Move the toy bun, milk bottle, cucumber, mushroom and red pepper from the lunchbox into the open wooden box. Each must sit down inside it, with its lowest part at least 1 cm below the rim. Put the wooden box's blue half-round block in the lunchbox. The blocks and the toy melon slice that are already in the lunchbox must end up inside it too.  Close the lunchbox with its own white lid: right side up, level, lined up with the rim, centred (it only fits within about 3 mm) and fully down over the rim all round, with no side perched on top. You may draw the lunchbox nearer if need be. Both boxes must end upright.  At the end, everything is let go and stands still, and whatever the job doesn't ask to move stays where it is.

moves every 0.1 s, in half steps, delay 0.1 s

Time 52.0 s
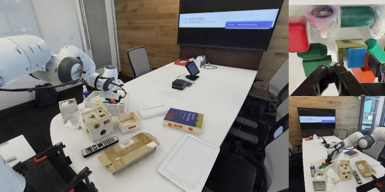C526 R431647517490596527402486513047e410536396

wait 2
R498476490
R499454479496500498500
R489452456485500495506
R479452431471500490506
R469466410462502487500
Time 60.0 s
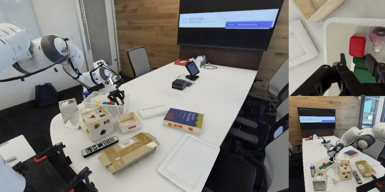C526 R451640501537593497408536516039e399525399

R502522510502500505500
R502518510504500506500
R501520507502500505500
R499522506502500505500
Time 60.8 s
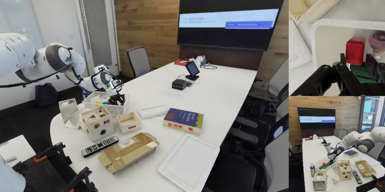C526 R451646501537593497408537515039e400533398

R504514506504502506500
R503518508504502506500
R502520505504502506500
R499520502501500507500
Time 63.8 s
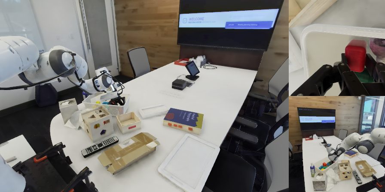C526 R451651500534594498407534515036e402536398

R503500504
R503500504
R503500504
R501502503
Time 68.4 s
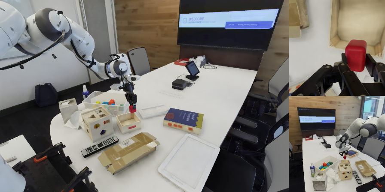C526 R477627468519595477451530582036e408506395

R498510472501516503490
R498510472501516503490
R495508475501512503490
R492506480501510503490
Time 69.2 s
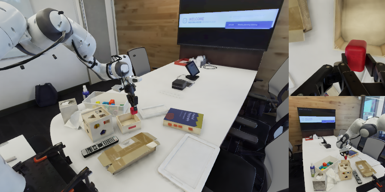C526 R478629466518595476455530584036e409506395

R490502488501506503490
R492498494
R493494496
R494492499
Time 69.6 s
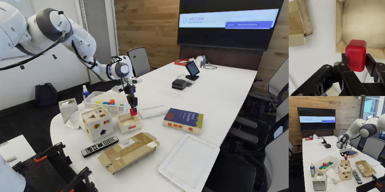C526 R478630464517595475457530585036e409506395

R495492502
R495496502
R496498503
hold
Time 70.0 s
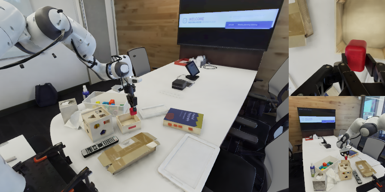C526 R477629464516596475458529586036e409504395

hold
hold
hold
hold
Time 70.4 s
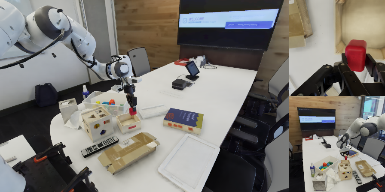C526 R477629464516596475457529586036e409504395

hold
R504530509502500501490
R504560518507500504490
R507572522508500502490
R512584517506500501490
R512582515
R511576514
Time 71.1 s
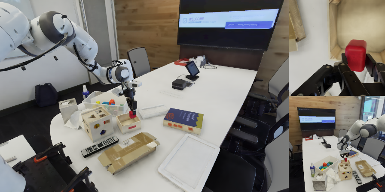C526 R476637464514597478457526587035e411508395

R510566516
R509550518
R509536518
R509524518
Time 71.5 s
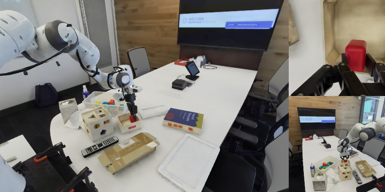C526 R477645464514597478457526586035e412514396

R508526515
R508530515
R507530513
R507532513
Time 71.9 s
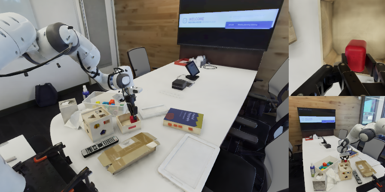C526 R477646464514597479457526586035e412515396

R507532513
R505526507499500497490
R504520502
R502516501
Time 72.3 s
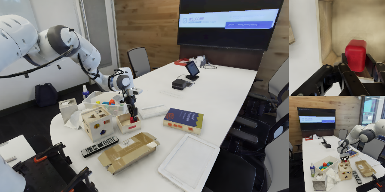C526 R477648464514597478457526586035e412517396

R503512504
R503512504
R503512504
R503512504
R503512504
R503512504
R503510504498500499514
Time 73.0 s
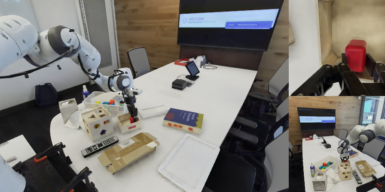C526 R477649464514597478457526586035e412518396

R502506505498500499508
R504502506498500499508
R504498502
R504498497
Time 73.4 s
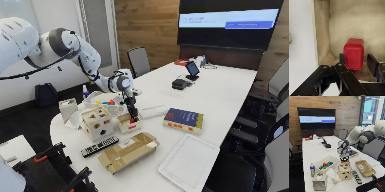C526 R477650465515597479457526586043e412519396

R501496494
R498498495
R497498496
hold
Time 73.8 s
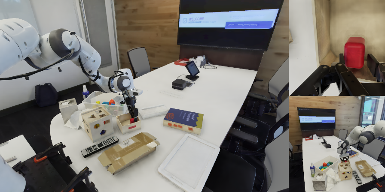C526 R477650465515596478457527586043e412520396

hold
hold
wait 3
R496460487498500499500
R489422477496500500500
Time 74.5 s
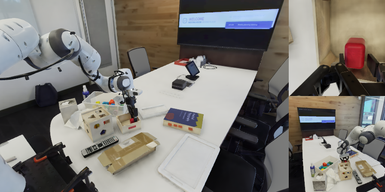C526 R477649465515596477457527586043e412519396

R485380481
R475350487496498503500
R466348501502490505500
R458362508504482506500
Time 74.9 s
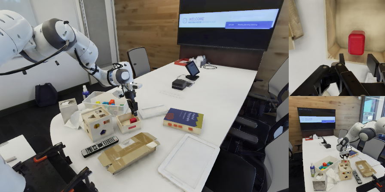C526 R477636466517596477458528586043e409511396

R453396514505468507500
R451424518507458508500
R447454529508450506500
R444474544511446505500
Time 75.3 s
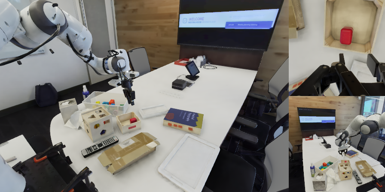C526 R472621472516597483447523582043e406500394

R441490555512444504500
R441498564512444504500
R456498547510456503500
R457500550511456501500
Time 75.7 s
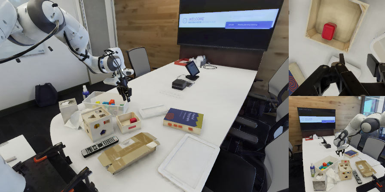C526 R464620481516598491429518569043e404498394

R455502558513454502500
R465502547511462501500
R460506552511460501500
R462510557513456502500
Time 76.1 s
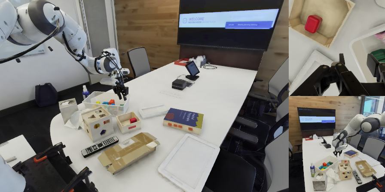C526 R456621488515599498419514556043e403498394

R473508549511462501500
R475512550511464501500
R477512549511464501500
R476512551511466501500
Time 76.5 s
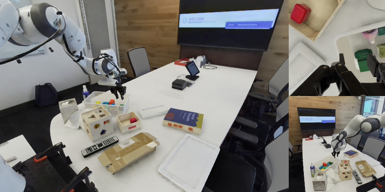C526 R451622493513599504411510544043e403500394

R479510546511470501500
R483508538510472498488
R486506533510476498488
R487504529508478497492
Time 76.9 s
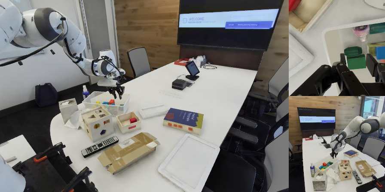C526 R447624498511599508406508534035e404502395

R486502527507480499500
R487502525507480499500
R487502525507480499500
R490502524507480499500
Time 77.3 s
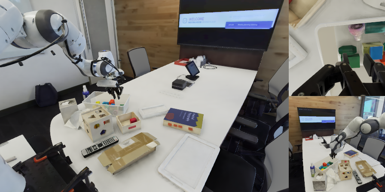C526 R444625500511599510404507529031e404503395

R494500521507484499500
R500498518505486498500
R503498517505488498500
R503496515505490498500
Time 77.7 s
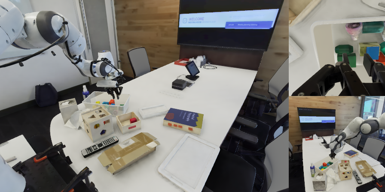C526 R442626501510599511403507525031e404503395

R502498514505490498500
R504498511505492498500
R503498508
hold
